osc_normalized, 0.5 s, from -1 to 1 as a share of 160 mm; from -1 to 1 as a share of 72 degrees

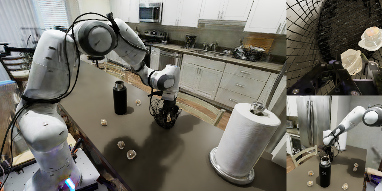R 599 -118 34, -7 -10 -99, 93 -36 -3, 36. Camera -15 -498 594, 62 62 -48, 72 -70 4

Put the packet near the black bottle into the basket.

[-0.005, -0.004, -0.033, 0.000, 0.003, 0.001, 0.17]
